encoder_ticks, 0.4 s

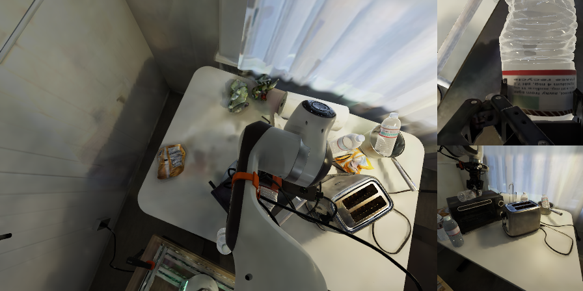R joints 0 14 0 -105 -7 94 -1, 498 -28 228, -42 -11 -90, -9 99 -8, 62. Camera 415 122 898, 19 10 -98, 43 -90 -1
2051,2209,2046,853,1968,3122,2034,62

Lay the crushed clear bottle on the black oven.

2051,2206,2049,851,1990,3125,2028,88
